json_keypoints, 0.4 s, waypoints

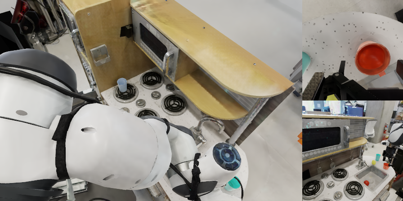R 567 -341 120, -1 -1 -100, -89 45 1, 82. Camera 329 -398 912, 30 51 -81, 86 -51 0
{"arm": {"points": [567.9, -339.9, 239.6, 612.0, -363.3, 119.2, 521.1, -317.8, 120.0]}}

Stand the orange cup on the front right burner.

{"arm": {"points": [568.0, -342.5, 220.4, 613.3, -366.4, 100.4, 521.9, -320.1, 100.4]}}
